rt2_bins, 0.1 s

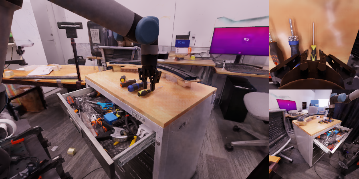R 632 -74 37, -7 -9 -99, 0 -100 9, 41. Camera 201 -495 295, 58 71 -41, 77 -64 -1

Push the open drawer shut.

0 123 129 143 128 128 128 133
